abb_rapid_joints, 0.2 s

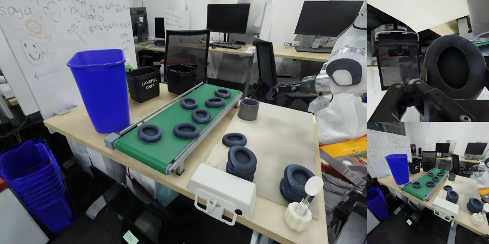R joints -6 34 -31 -119 129 126 -137, 630 -321 146, 91 5 -42, -1 100 9, 76. Camera 180 481 465, 72 -45 -53, -53 -85 0
MoveAbsJ [-6.1,34.1,-30.6,-119.3,129.4,126.0,-137.0], vmax, fine, tool0;
g_MoveTo 76.0;

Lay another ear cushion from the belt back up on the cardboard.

MoveAbsJ [-9.1,43.9,-30.3,-110.8,130.0,121.6,-140.8], vmax, fine, tool0;
g_MoveTo 55.2;
